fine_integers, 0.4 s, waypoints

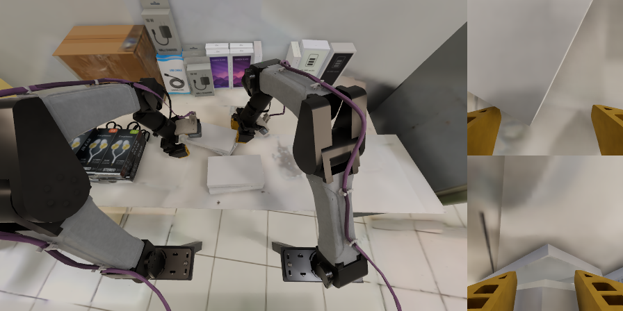R 402 2 38, -24 44 -86, -95 -29 12, 45. L 367 181 45, 5 -36 -93, -99 -10 -2, 74. Camera 84 3 525, 43 2 -90, 1 -100 -2
40195,192,3839,-22597,17232,7056,4456,36733,18082,4454,21270,-19296,4237,7389

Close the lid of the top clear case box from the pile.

40268,1372,3490,-22533,16802,7234,4372,38956,16340,4704,21495,-18259,5639,6243
